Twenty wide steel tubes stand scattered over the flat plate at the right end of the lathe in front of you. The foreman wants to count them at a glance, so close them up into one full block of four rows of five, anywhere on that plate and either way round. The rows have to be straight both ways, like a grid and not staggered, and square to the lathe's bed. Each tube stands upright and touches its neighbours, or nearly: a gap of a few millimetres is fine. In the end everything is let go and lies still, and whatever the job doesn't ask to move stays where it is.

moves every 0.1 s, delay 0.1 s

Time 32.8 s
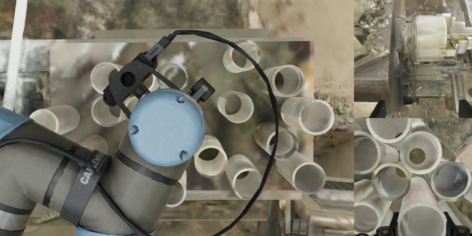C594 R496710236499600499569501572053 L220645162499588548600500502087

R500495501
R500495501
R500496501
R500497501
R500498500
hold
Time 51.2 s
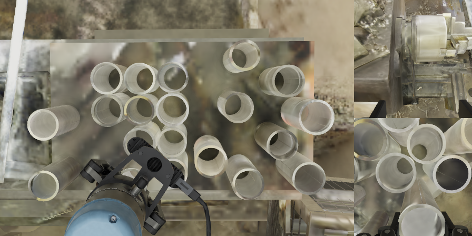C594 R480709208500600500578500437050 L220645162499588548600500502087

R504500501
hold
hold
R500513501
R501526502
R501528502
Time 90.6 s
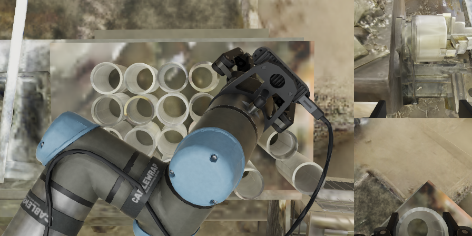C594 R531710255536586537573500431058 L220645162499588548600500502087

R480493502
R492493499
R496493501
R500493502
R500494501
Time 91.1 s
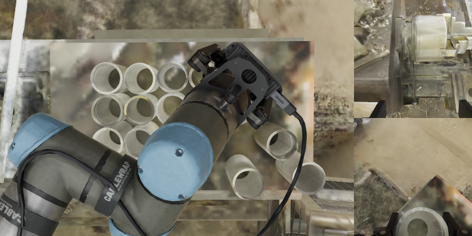C594 R525709256536586538573500431058 L220645162499588548600500502087

R500494501
R500495501
R500497500
hold
hold
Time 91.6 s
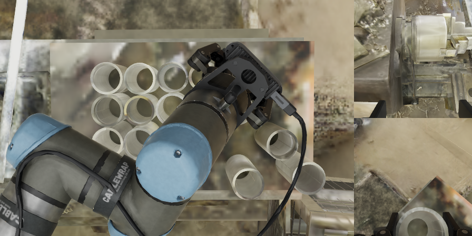C594 R525708256536585538573500431058 L220645162499588548600500502087

hold
hold
R499514499
R498528498
R498530498
R498523499
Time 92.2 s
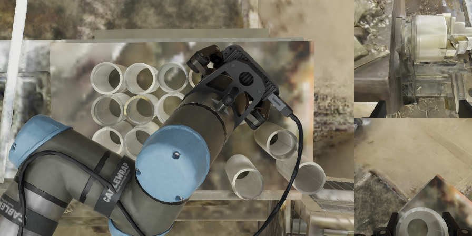C594 R524713256536585539573500431058 L220645162499588548600500502087

R499512500
R499510500
R500507500500500500514
R500505500500500500508
R500485500500500500508
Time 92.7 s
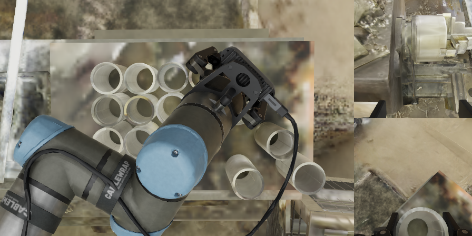C594 R524717256537585539573500431060 L220645162499588548600500502087

R500467499
R503469492498494502500
R506486485496488503500
R514498468491476506494
R519497456488467508494
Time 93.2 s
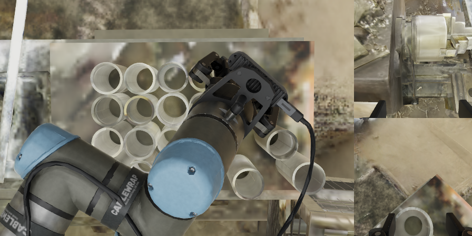C594 R525707253533586540577500436065 L220645162499588548600500502087

R524499448486461508494
R523506448485461506500
R521510453485465503500
R519512457486468502500
R513512470490477502500
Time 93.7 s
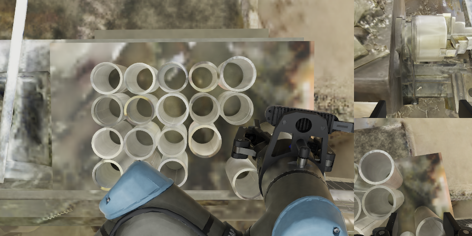C594 R536705232505595530599499488059 L220645162499588548600500502087

R509510478493484501500
R504508490497493501500
R501506495498497500500
R500505499
R499505499
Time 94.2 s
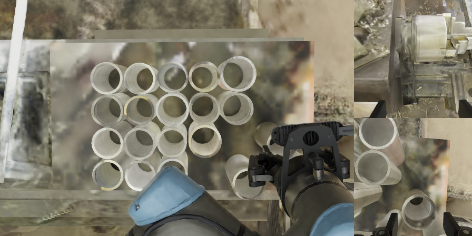C594 R540708223498598521599499512059 L220645162499588548600500502087

R499503500
R499504500
R499504500
R500502500
hold
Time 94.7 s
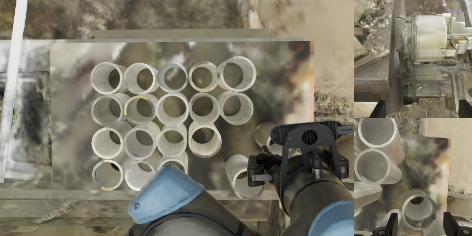C594 R540708223498598521599500512059 L220645162499588548600500502087

hold
hold
hold
R500509500
R500517500
R500522500
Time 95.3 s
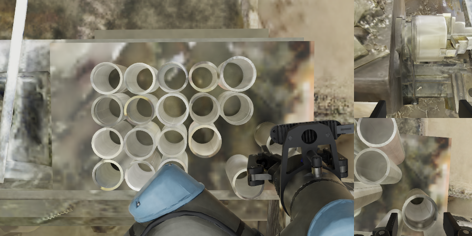C594 R540709223498598520599500512059 L220645162499588548600500502087

R500519500
R500514500
R500510500
R500501500501500500475
R500497500501500500475
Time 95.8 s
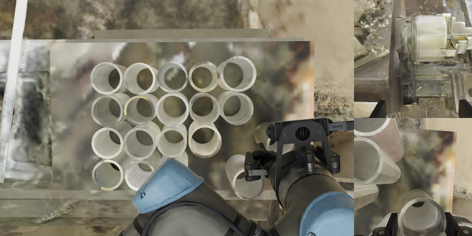C594 R540719223498598520599500512059 L220645162499588548600500502087

R500484500500500500476
R501475500500500500485
R496470501500494500485
R490476501501487500485
R477485500501472500490
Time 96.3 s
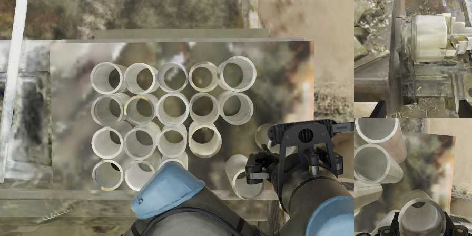C594 R538712223496598520599501516051 L220645162499588548600500502087

R468490501501461499490
R465494502500459499490
R470495504501464499490
R479495504501475500490
R486495503501483500490
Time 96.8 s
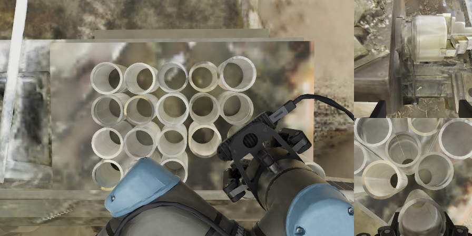C594 R526710223486598515576501565051 L220645162499588548600500502087

R494494502500493500490
R498496501
R500496501
hold
hold
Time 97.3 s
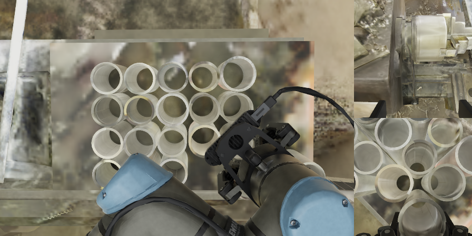C594 R523709224484598514569501573051 L220645162499588548600500502087

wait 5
R499513501
R498528501
R498529501
R499518500
R500509501
R499509499
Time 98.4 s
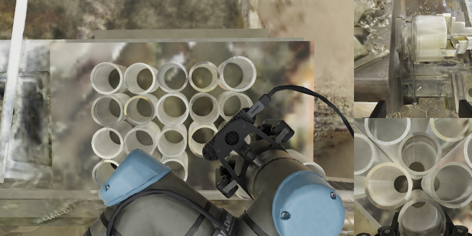C594 R523717225485598514569500573051 L220645162499588548600500502087

R500504500500500500514
R500503499500500500510
R500482500500500500510
R500463499
R502467490497500498500
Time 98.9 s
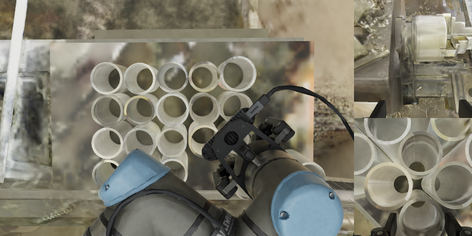C594 R522715224485598514569500573061 L220645162499588548600500502087

R505484480495500495500
R508499464491500491500
R511500456489500489500
R509503462491500491500
R507504474494500494500
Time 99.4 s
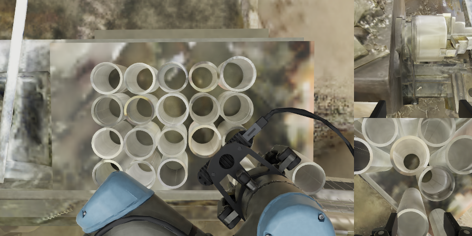C594 R526708212496600504569500573060 L220645162499588548600500502087

R503504489497500498500
R502503494
R500502499
R500504499
R500504499
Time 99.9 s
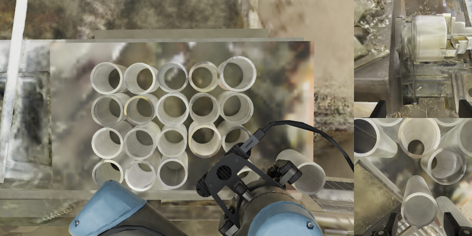C594 R527708208500600500569500573060 L220645162499588548600500502087

R500504499
R500503499
R500502499
hold
hold
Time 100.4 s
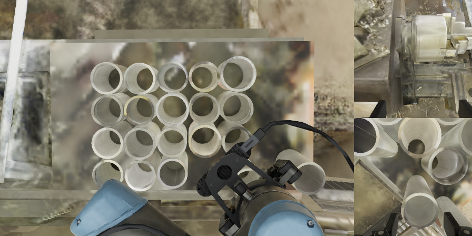C594 R527709207500600500569501573060 L220645162499588548600500502087

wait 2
R500511500
R500522500
R500527500
R500524500
R500512501501500500476
R500502501501500500476
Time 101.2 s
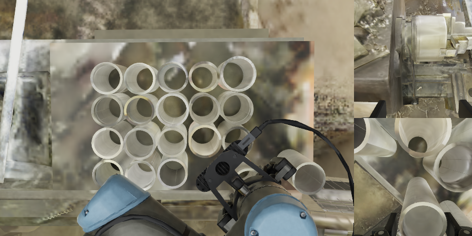C594 R527717207499600499569501573060 L220645162499588548600500502087

R500486501500500500477
R500476500500500499486
R496471502500500499485
R489475503501500499485
R477482507
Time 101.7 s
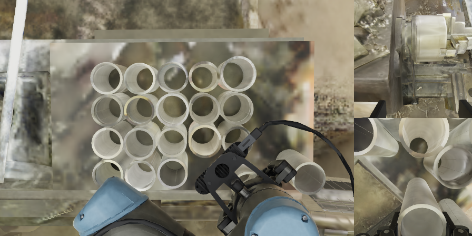C594 R526713207499600499569501573052 L220645162499588548600500502087

R467490508
R465495509
R469495508
R479494506
R485495505
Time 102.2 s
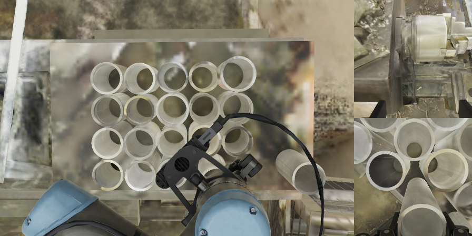C594 R513711209499600499569501573052 L220645162499588548600500502087

R494495503
R497495502
R500495502
R500495502
R500495502
R500496502
R500496501
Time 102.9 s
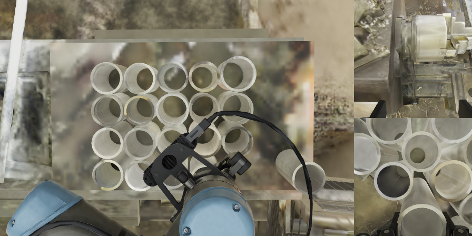C594 R510710210500600499569501573052 L220645162499588548600500502087

R500497501
hold
hold
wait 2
R500514500
R499528501
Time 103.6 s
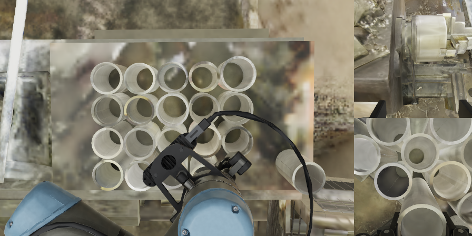C594 R510710210500600500569500573052 L220645162499588548600500502087

R498530501
R498522500
R499512500
R500510499
R500506500499500501514
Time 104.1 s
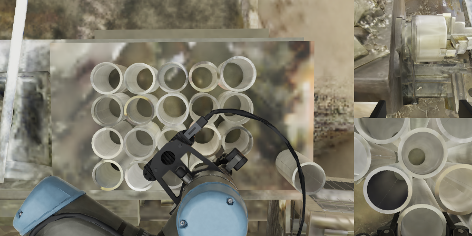C594 R510718211500600500569500573052 L220645162499588548600500502087

R500504499499500501511
R500484499500500500511
R500466499500500500505
R510468499501505501500
R519485499501510502500
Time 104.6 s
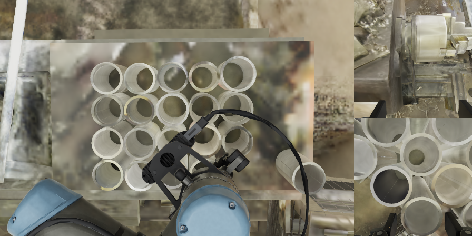C594 R509713211500600500569500573063 L220645162499588548600500502087

R540497497504522504500
R554496496506530505500
R565498495508536505500
R564502496508535504500
R558507496507532503500
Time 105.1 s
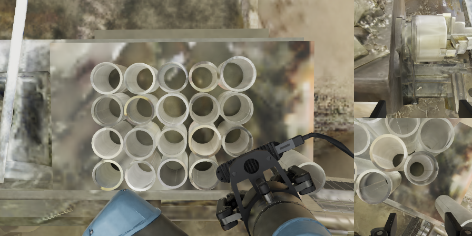C594 R531706211496599511592499539062 L220645162499588548600500502087

R553510497507529503500
R537510497505521502500
R527508498504514501500
R511506498501506500500
R505506499
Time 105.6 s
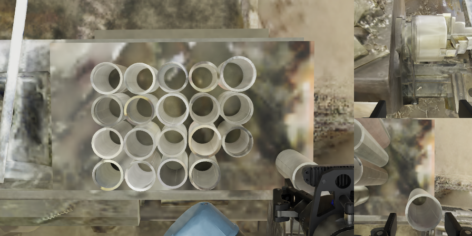C594 R550707210499598521600500504062 L220645162499588548600500502087

R500505499
R500503500
R500503499
R500503499
R500503499
R500502500
hold
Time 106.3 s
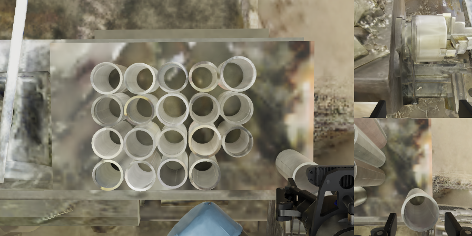C594 R550708210500598521600500503062 L220645162499588548600500502087

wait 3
R500508500
R500516500
R500522500
R500521500
R500516500
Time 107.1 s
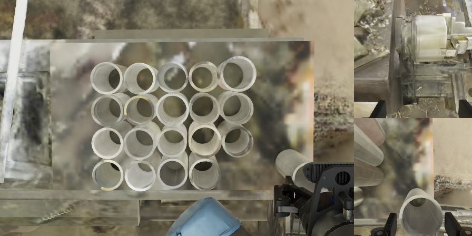C594 R550714210499598521600500503062 L220645162499588548600500502087

R500511500
R500504500500500500476
R500500500500500500476
R500488500500500500476
R500478500500500500485
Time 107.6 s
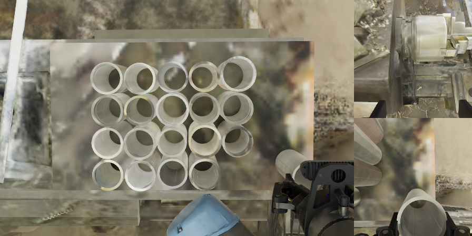C594 R550718210499598520600500503054 L220645162499588548600500502087

R492473501500493500485
R483475501500485500485
R462483501501468500490
R448489501501456500490
R443495503501454500490
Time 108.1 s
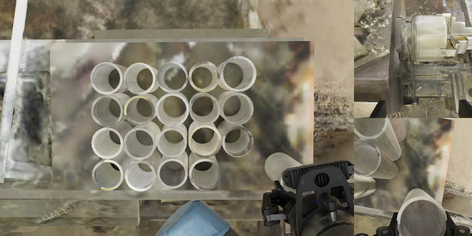C594 R545710210495598519598501520054 L220645162499588548600500502087

R451494505501459499490
R466495505501472500490
R477494504501481500490
R490495503501492500490
R495495501501496499490
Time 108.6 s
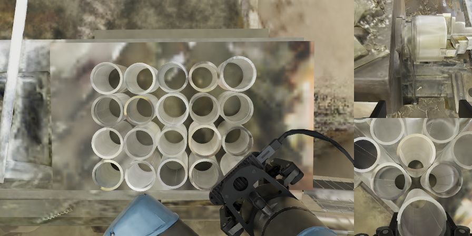C594 R524710211484598514570501571054 L220645162499588548600500502087

R500496501
R500496501
R500496501
R501496501
R500496500
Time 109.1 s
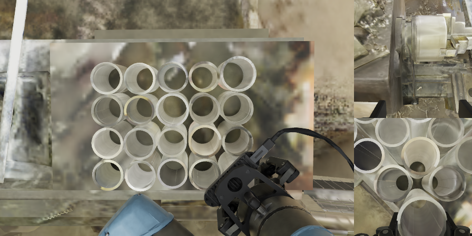C594 R523710211485598514568501573054 L220645162499588548600500502087

R500498500
hold
hold
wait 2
R499514501
R498527501
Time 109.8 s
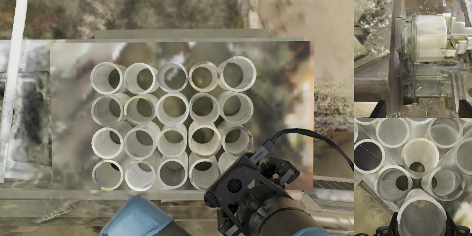C594 R523709211485598514568500573054 L220645162499588548600500502087

R498528501
R499521501
R500512501
R499510500
R499506500500500501514
